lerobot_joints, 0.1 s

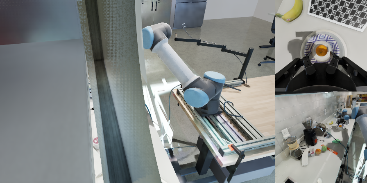R joints -240 -32 53 -128 -84 4, 581 -695 65, 23 -20 -95, -88 -46 -11, 66. Camera 631 762 774, -19 -79 -58, -97 24 0
{"j1.pos": -240.1, "j2.pos": -32.3, "j3.pos": 53.0, "j4.pos": -127.6, "j5.pos": -84.5, "j6.pos": 3.8, "grip.pos": 78}

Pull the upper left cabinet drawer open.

{"j1.pos": -240.3, "j2.pos": -34.1, "j3.pos": 53.9, "j4.pos": -126.8, "j5.pos": -84.4, "j6.pos": 3.6, "grip.pos": 78}
